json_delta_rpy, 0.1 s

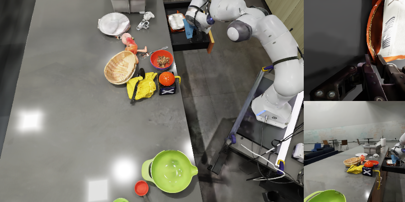R 684 -394 -92, 51 -39 -76, 60 -47 64, 12. Camera 281 767 1033, 24 -38 -89, -85 -53 0

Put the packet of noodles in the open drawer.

{"arm": {"position": {"x": -0.7, "y": 1.5, "z": 0.4}, "rotation": {"roll": -0.2, "pitch": 0.4, "yaw": 0.0}, "grip": 0.33}}
